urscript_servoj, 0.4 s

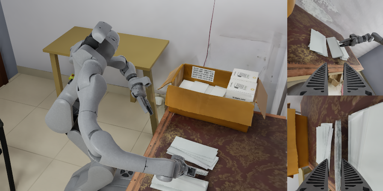R joints -19 -69 -48 -83 126 -65 -2, 449 -177 80, 12 72 -68, -13 -67 -73, 40. L joints 116 8 -34 -142 -36 42 -59, 222 138 156, 53 -76 -37, -43 -62 66, 49. Base. Camera 477 -1348 1301, -15 81 -56, 98 19 0
servoj([-0.3339, -1.2038, -0.8305, -1.4567, 2.1944, -1.1361, -0.0416]) # right
rq_move(171) # right
servoj([2.0165, 0.1389, -0.5930, -2.4856, -0.6213, 0.7397, -1.0219]) # left
rq_move(151) # left
set_base([0.000, 0.000, 0.0000])

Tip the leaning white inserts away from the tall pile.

servoj([-0.1893, -1.1820, -0.9294, -1.7312, 2.6314, -0.9091, -0.8020]) # right
rq_move(170) # right
rq_move(149) # left
set_base([0.000, 0.000, -0.0004])
